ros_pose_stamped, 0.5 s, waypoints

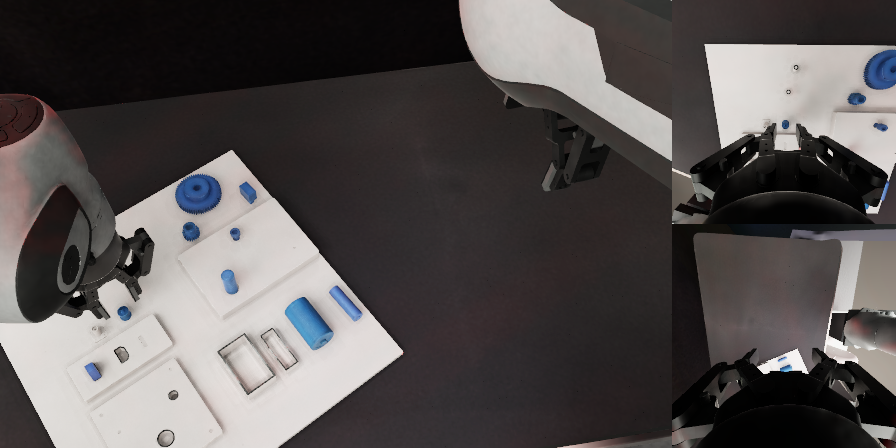R 339 -252 316, 2 -1 -100, -100 -3 -2, 85. L 400 183 55, 1 0 -100, 43 -90 0, 32. Camera 1 -6 797, 51 -10 -85, -20 -98 0
right_pose: {position: {x: 0.3394, y: -0.2521, z: 0.3156}, orientation: {x: -0.717, y: 0.697, z: -0.012, w: 0.004}}
right_gripper: {position: 0.0850}
left_pose: {position: {x: 0.3995, y: 0.1827, z: 0.0549}, orientation: {x: 0.975, y: 0.221, z: 0.003, w: 0.002}}
left_gripper: {position: 0.0318}

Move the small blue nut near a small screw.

left_pose: {position: {x: 0.3976, y: 0.1837, z: 0.0352}, orientation: {x: 0.975, y: 0.221, z: 0.000, w: -0.001}}
